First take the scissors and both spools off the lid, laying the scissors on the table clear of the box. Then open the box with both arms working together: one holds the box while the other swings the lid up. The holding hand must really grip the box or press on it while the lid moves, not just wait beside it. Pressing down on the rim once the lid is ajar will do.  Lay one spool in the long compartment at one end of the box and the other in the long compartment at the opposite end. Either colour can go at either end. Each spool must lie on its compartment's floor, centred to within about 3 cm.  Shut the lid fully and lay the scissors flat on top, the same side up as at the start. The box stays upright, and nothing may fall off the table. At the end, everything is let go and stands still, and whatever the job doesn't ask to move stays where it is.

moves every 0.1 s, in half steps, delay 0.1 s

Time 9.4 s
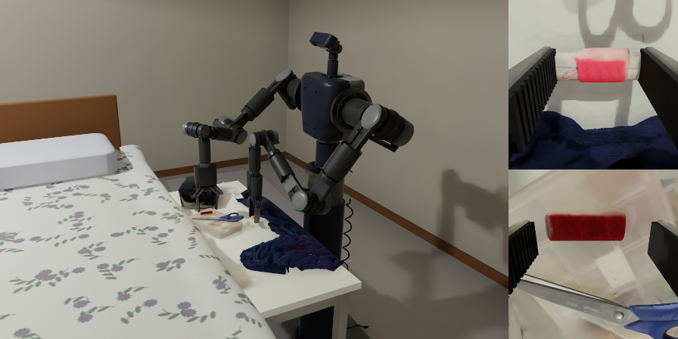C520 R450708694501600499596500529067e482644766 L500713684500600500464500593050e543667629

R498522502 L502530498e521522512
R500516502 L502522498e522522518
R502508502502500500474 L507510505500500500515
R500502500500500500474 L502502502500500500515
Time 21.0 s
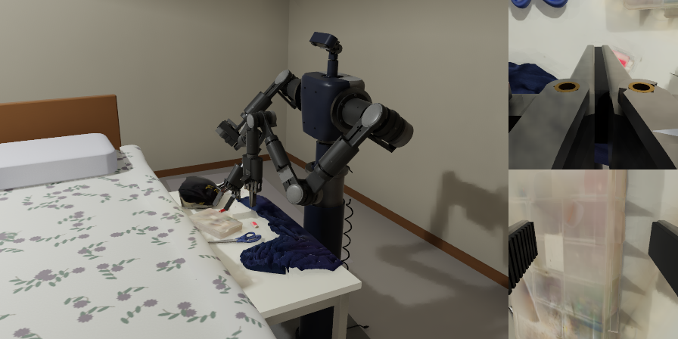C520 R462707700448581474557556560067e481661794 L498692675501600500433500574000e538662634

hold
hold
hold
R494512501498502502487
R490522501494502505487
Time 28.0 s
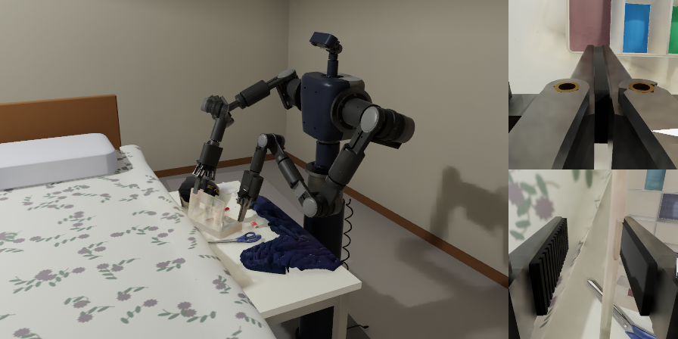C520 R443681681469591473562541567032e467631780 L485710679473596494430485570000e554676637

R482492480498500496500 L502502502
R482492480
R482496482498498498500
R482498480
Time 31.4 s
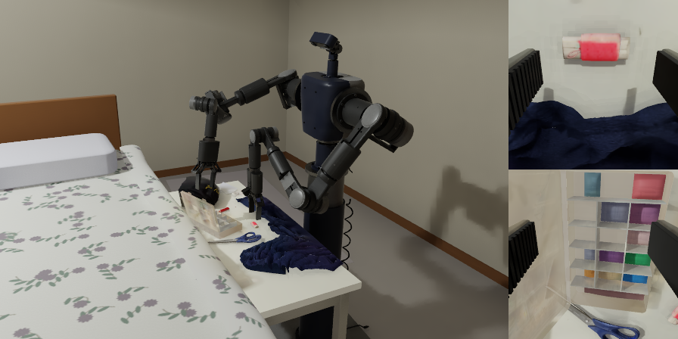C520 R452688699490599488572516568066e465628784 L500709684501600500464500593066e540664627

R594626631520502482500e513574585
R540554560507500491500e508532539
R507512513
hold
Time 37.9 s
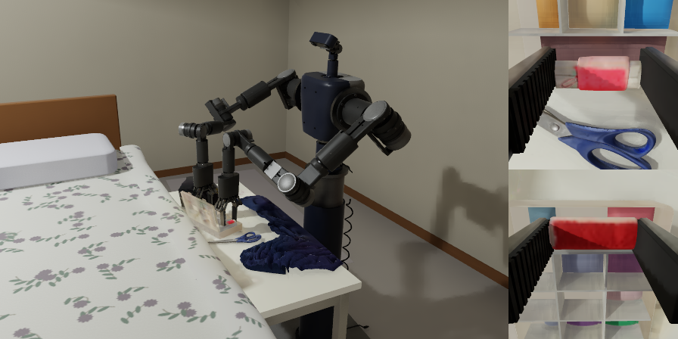C520 R447709700500600500574500567050e469633777 L474709669499600499574502568050e529646615

R502516500 L504518504
R502514500 L500516500
R500514500 L500514500e514528521
R500516500 L502514500e517532524
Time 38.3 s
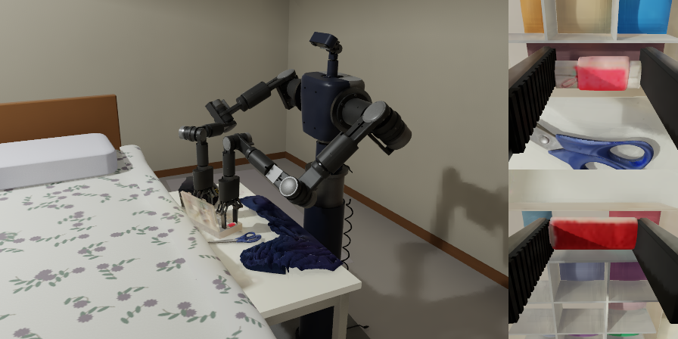C520 R447713700500600500574500567050e470634777 L475712669499600499574501568050e531650617

R502516502 L505518510
R502520502 L502522504
R500528500 L502526500
R502518500500500500514 L502518500502500498514e511516509
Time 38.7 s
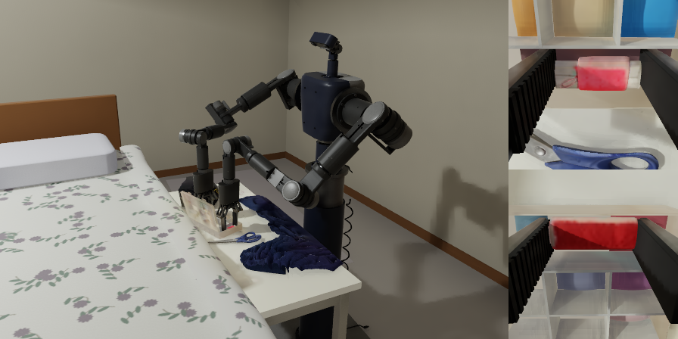C520 R447716700500600500574500567050e471636777 L475716670500600500573501568050e533654620

R502506502500500500511 L502506500502500498512e507512509
R500500500500500500509 L502502504502500500510
hold
hold
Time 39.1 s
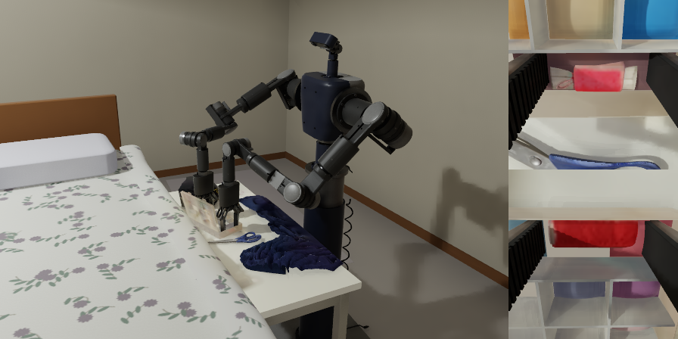C520 R447718700500600500574500568059e471636777 L475718670500600500574500568059e534656621

hold
hold
R500454500 L498452500
R500406500 L498406502
R494394482489500511500 L499404510500500502494
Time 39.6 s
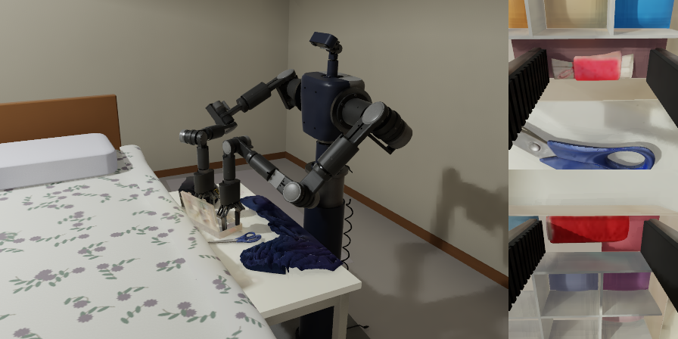C520 R448713700501600501574499568059e470635778 L476713670501600500574499568059e534655621

R495404472480500520500 L509426513500500502494
R499412474480498524500 L513434513500500502495
R500412476480500524500 L513436513
R484420457480500522500 L516434515
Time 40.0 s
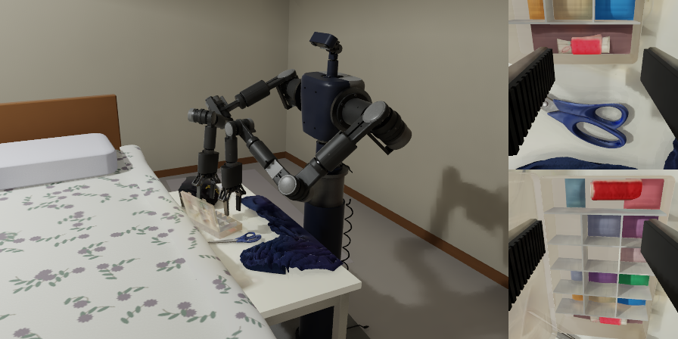C520 R449693695488598488573517566059e466631782 L478697672501600500573500568053e530649623

R466428441482498520500 L520434516
R463430431482498518500 L522436520e480466500
R465430429482500520500 L522436520e480460498
R482458460491500511500 L509460505
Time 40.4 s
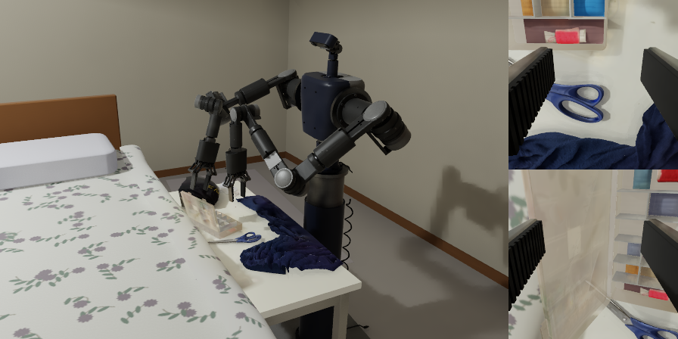C520 R442678683473593475569537563059e465626781 L483684675501600500573499568053e526644625

R499486488 L500486502
hold
hold
hold
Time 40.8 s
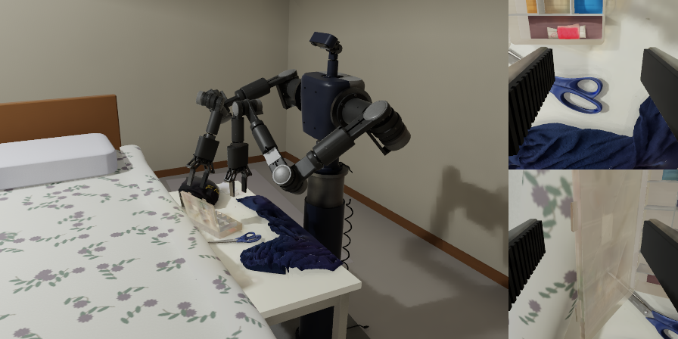C520 R441674679470591472567541562059e466625779 L484680675500600500573500568053e525642625

R489534489e506516497
R471598471e519544492
R471618475500498500500e523552492
R493568491e514530497
R502518500
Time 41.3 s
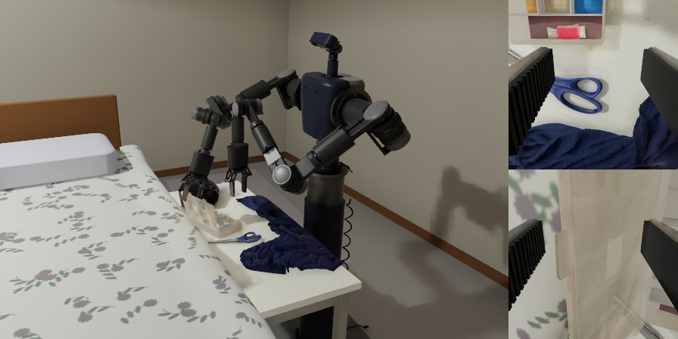C520 R436691675471591472567541562059e468631778 L484680675500600500573500568053e525642625

hold
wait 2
R509498509502500498500
R518496516504500496500
R520494518504500496500
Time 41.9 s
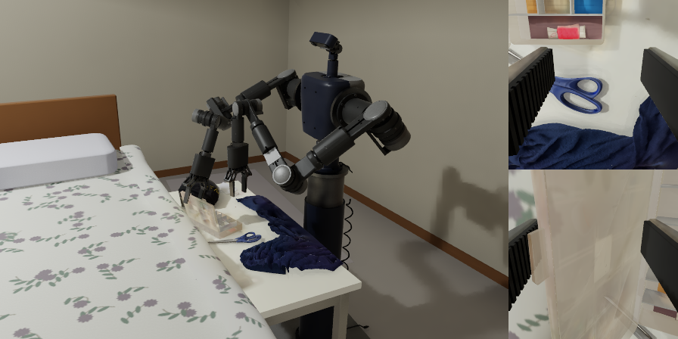C520 R437691676471592472567540563059e468632778 L484680675500600500573500568053e525642625

R518494518504502498500
R518494518504502498500
R520494518504500496500
R520494520
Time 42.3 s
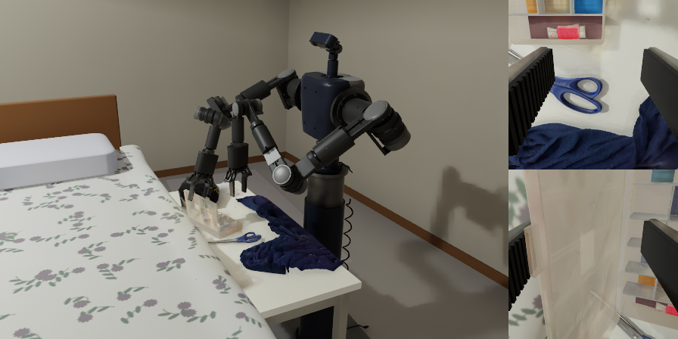C520 R442689680474593475569536563059e468631779 L484680675500600500573500568053e525642625

R518494518504500498500
R518498518504500496500
R520502518504500496500
R520502520504500496500
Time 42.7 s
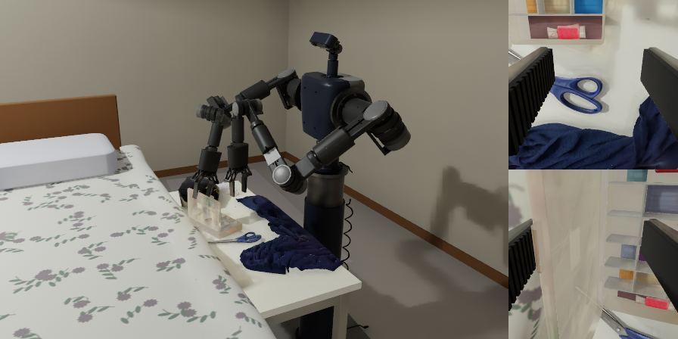C520 R446688684476594477569533564059e467631780 L484680675500600500573500568053e525642625

R520502520
R520502520504500496500
R520504520506500495500
R520504518
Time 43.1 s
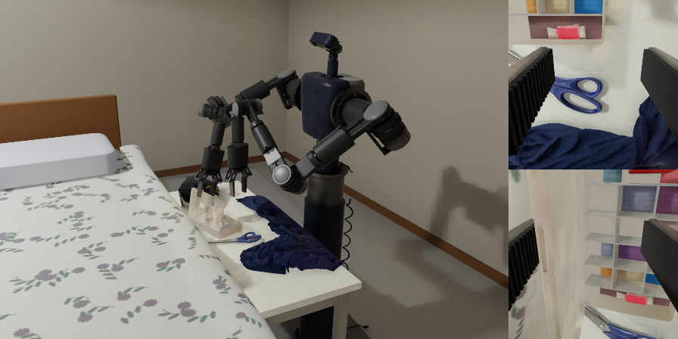C520 R450688688479596480570529565059e467632782 L484680675500600500573500568053e525642625

R515502513502500498500
R514508515504500496500
R516512516
R518514518504500496500
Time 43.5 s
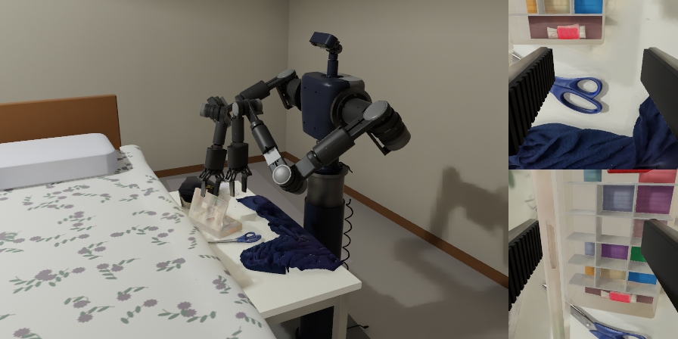C520 R453689691481596482571526565059e467633783 L484680675500600500573500568053e525642625

R518514518506500495500
R518514516504500496500
R520514516504500496500
R520516518
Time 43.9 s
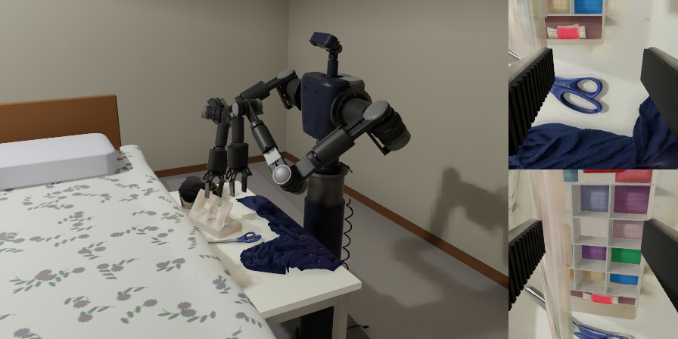C520 R457692694484598485572522566059e467634784 L484680675500600500573500568053e525642625

R511510511502500498500
R509514511504500496500
R511520513
R513522513504500496500
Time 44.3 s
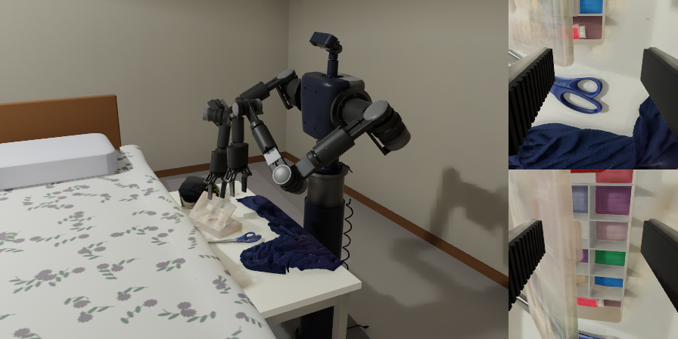C520 R460696698487598487572519567059e468637785 L484680675500600500573500568053e525642625

R513524513506500495500
R513524513504500496500
R515524513504500496500
R515524513504500496500
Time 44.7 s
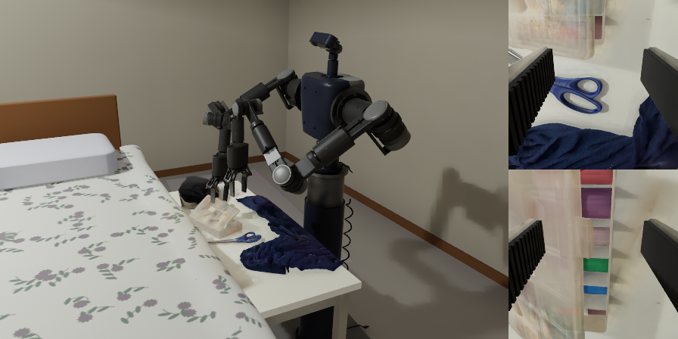C520 R463700700489599489573515567059e468639786 L484680675500600500573500568053e525642625

R509526509504500496500
R507528507506500495500
R507528507506500495500
R507528505504498496500
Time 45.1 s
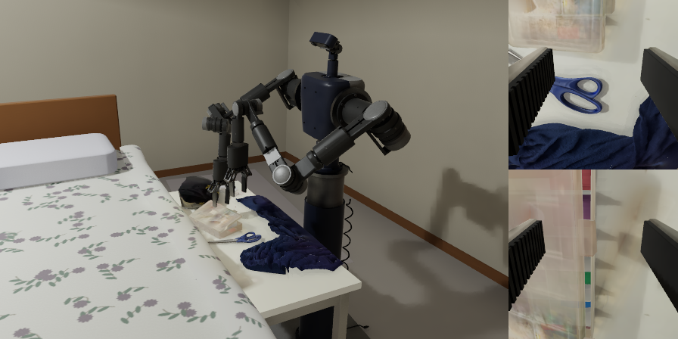C520 R465706702493600493573510567059e470641786 L484680675500600500573500568053e525642625

R507528505504500496500
R507530505504500496500
R507528505504500496500
R504518504
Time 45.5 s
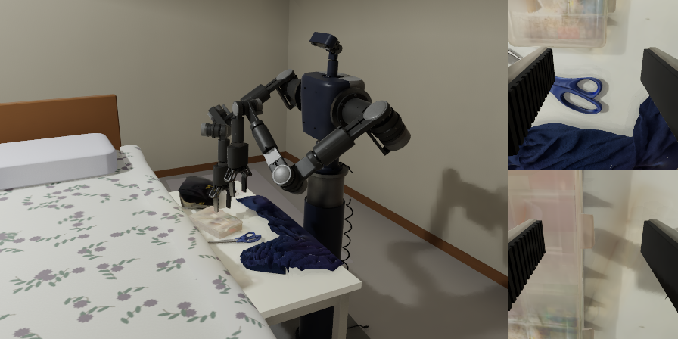C520 R466711703496600495573506568059e471643786 L484680675500600500573500568053e525642625

R502510500
R500474500
R500440502
R483432528
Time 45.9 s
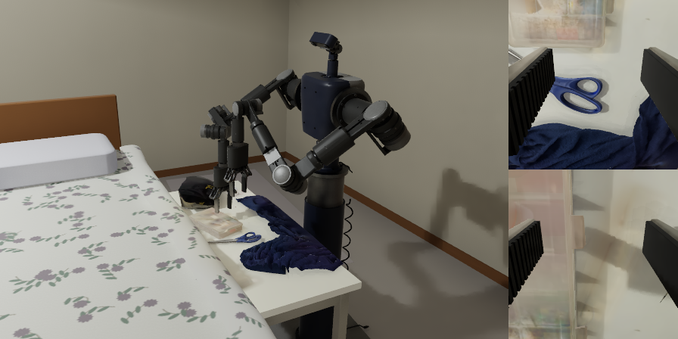C520 R466710704497600497573504568061e470642786 L484680675500600500573500568053e525642625

R465438556
R455446573
R455446573
R457446573
